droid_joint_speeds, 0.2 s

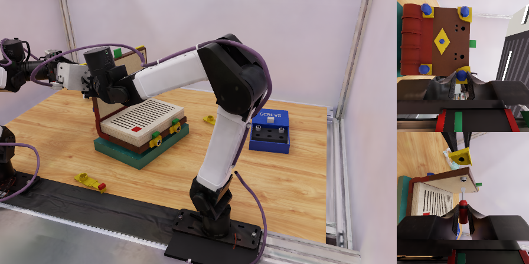R joints 78 76 50 11 36 -64, 206 43 260, 74 63 -21, 34 -8 94, 21. L joints 12 58 23 34 68 -90, 252 181 253, 55 -83 -1, 4 1 100, 27. Camera -556 -440 623, 81 26 -52, 30 -95 0

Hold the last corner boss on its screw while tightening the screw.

[0.00, 0.00, 0.00, 0.00, 0.00, 0.00, 1.00, 0.00, 0.02, 0.00, 0.01, 0.00, 0.00, 1.00]
